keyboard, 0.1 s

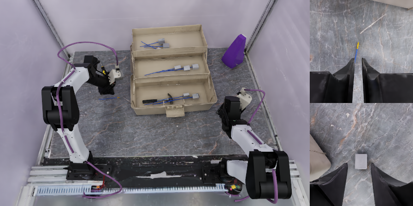R 337 872 456, 37 60 71, 81 17 -56, 40. L -241 863 575, 58 79 18, 27 2 -96, 10. Camera 943, -2 86 50, 100 2 0

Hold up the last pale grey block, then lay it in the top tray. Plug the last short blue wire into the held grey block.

R> x1 L> a3 f3 w2 e1 x1
